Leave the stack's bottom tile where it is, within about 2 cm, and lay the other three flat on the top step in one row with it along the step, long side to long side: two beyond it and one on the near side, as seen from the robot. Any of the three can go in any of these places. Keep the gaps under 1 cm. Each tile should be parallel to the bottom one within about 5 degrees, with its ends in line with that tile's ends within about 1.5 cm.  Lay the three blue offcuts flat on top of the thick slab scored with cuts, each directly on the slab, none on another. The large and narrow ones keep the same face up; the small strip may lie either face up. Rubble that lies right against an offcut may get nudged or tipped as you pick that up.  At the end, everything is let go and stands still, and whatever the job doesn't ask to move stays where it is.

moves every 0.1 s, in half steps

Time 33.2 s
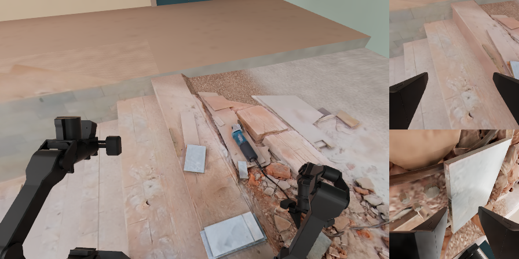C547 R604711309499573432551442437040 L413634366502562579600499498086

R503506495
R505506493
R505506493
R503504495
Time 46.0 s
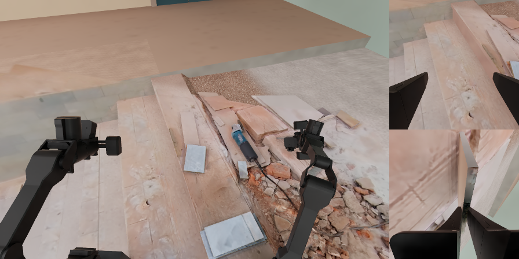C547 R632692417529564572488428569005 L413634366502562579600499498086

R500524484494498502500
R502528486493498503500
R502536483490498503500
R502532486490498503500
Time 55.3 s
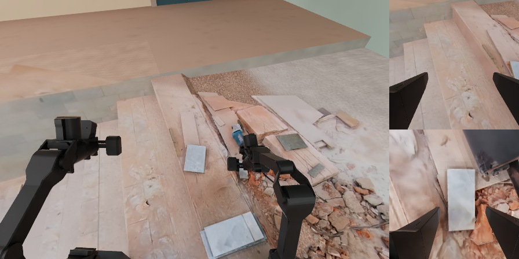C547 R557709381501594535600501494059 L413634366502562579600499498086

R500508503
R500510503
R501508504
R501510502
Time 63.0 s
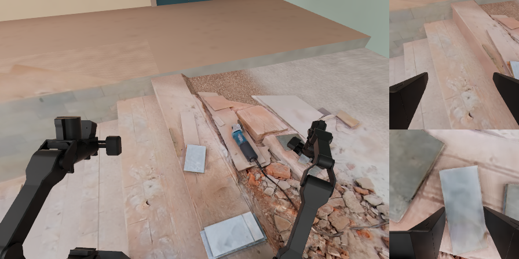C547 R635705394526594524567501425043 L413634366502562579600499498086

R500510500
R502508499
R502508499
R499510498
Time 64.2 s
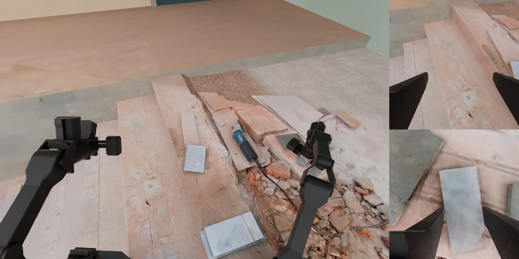C547 R635708394526594524567501425048 L413634366502562579600499498086

R500500500500500500511
hold
hold
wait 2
R497482497
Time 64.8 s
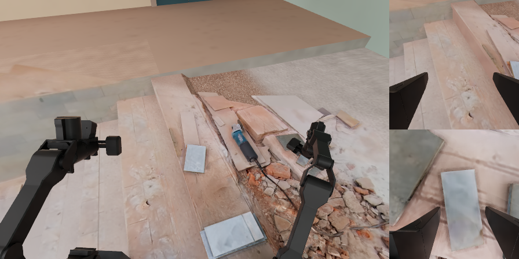C547 R635707394526594524567501425058 L413634366502562579600499498086

R495462494
R488440482500500500513
R485426471502500499513
R480424465500500500505
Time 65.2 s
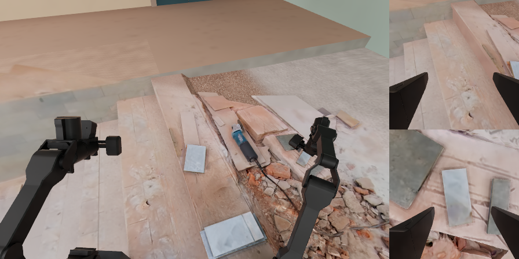C547 R633696390526594524567501425071 L413634366502562579600499498086

R480426465
R481426464
R480428465
R488458479
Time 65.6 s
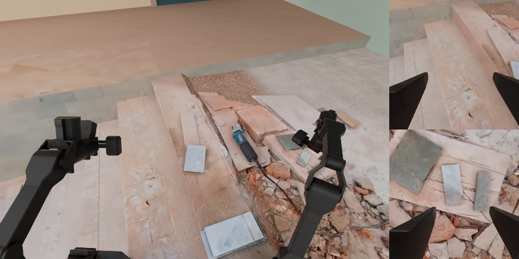C547 R629681384526594524567501425069 L413634366502562579600499498086

R497484493
hold
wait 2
L504502502
L515508506499500496500
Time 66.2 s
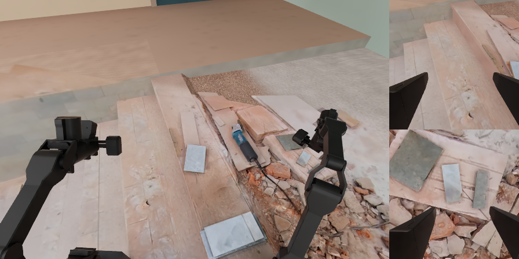C547 R629680384526594524567501425069 L414634366502562579600499498086

L533520512498502491500
L551528518499502486500
L568538520499504483500
L583544520498504478500
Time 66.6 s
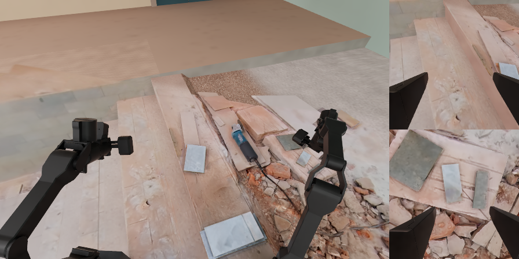C547 R629680384526594524567501425069 L425640370510561578599489496086

L599552515496504475500
L615560505493504472500
L626566494493504469500
L634572482491504469500
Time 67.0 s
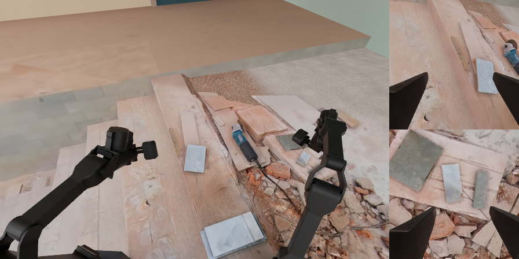C547 R629680384526594524567501425069 L445651370521561576596473495086

L637576466488504466500
L641580448485506466500
L638580432485506466500
L632582415482506468500
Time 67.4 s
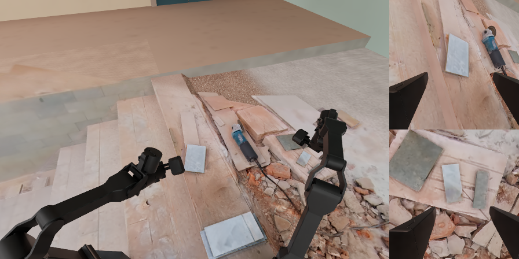C547 R629680384526594524567501425069 L472666361537561570587452495086

L620582401479506468500
L609578387479506468500
L593574379478506469500
L577568376477506472500
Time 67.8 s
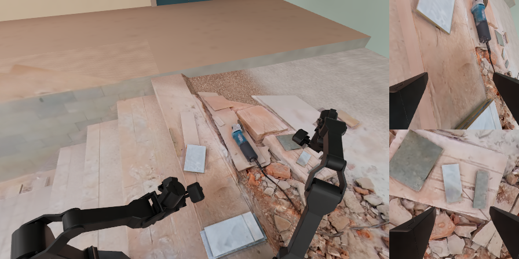C547 R629680384526594524567501425069 L496683336555560559573432501086

L560566377474506474500
L546558378476504476500
L532554384477506480500
L521546396478504482500
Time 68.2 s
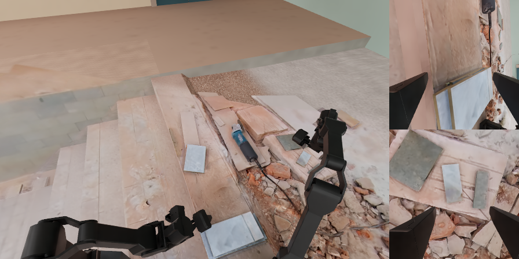C547 R629680384526594524567501425069 L504693315564559549563423510086

L511540409480504485500
L504532422483504488500
L501526438487504490500
L496520457491502495500
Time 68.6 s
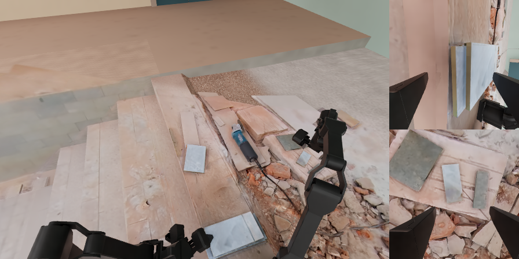C547 R629680384526594524567501425069 L506700298571558540556419518086

L498510476495500497500
L498504491
hold
hold
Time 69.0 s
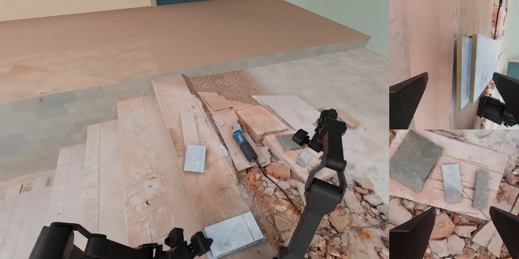C547 R629680384526594524567501425069 L505700296572558539555419519086

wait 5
L501504502
L504506502
L507506502499502498500
L508504504
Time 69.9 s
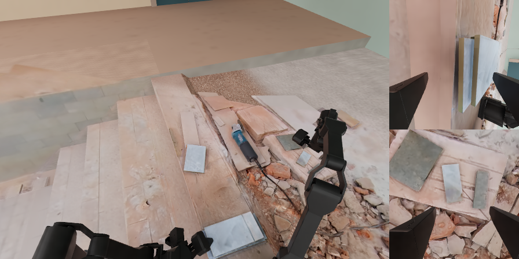C547 R629680384526594524567501425069 L506702297572558539555419519086

L507506505500502497500
L505508503
L505506503
L508504504502502499500
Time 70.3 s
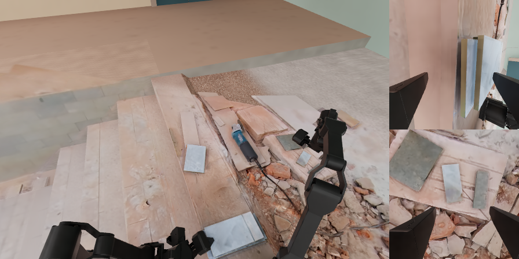C547 R629680384526594524567501425069 L507703297573557538555418519086

L508504504
L508504504
L510504502500502497500
L508504504
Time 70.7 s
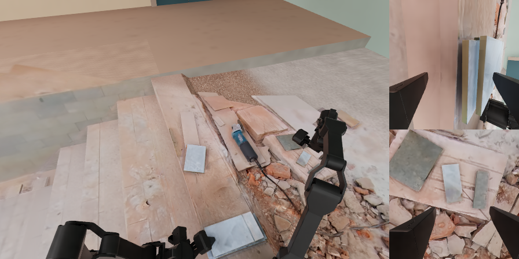C547 R629680384526594524567501425069 L508704298574556538554418517086

L506504501
L503506500
L503508500
L502506499
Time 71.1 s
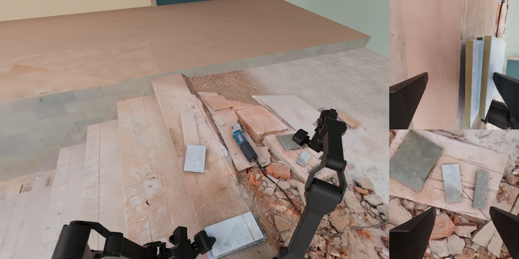C547 R629680384526594524567501425069 L509706299574556538554417517086

L502506499
L502508499
L500510500
L502508499
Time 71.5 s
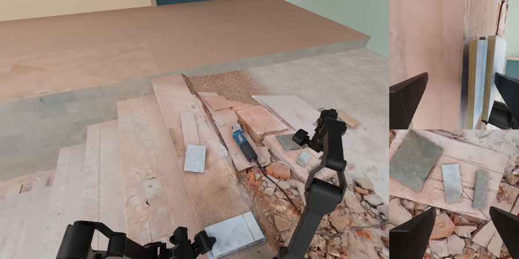C547 R629680384526594524567501425069 L509707299574555538553417517086

L500500500
L500500500
L497504500
hold
